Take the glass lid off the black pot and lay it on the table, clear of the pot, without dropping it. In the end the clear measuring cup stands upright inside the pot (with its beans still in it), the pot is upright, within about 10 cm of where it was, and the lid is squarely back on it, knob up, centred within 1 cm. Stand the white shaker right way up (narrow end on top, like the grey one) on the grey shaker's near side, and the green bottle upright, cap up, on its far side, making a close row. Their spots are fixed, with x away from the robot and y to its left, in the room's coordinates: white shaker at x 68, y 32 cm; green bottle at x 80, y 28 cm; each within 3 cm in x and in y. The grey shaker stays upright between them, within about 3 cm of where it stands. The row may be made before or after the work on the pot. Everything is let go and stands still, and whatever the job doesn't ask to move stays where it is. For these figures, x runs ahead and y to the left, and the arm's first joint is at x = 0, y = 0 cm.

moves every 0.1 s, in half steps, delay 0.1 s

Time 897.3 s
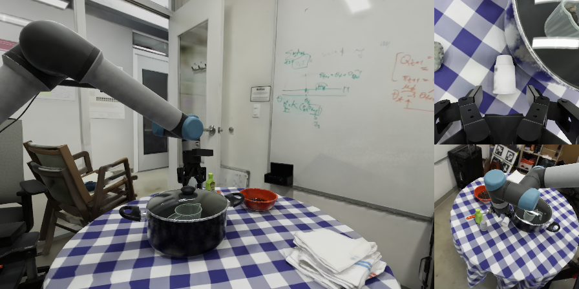C507 R477575450509596474434486427061

hold
hold
hold
hold
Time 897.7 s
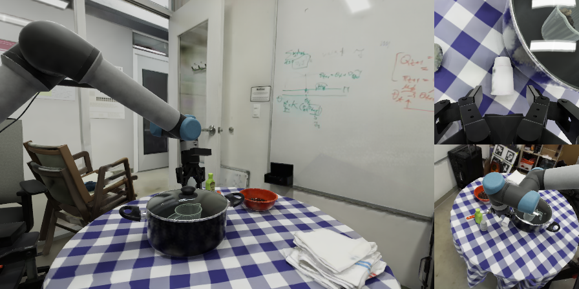C507 R476575449511595471434485427061

R499510498500500500494
R501516496500500500494
R504538492500500500494
R505554490
R506566487
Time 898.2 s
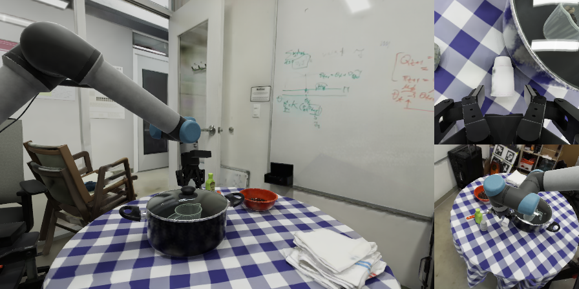C507 R476578449512595471434486427055

R505566485
R504550488
R503536490
R502518495500502500492
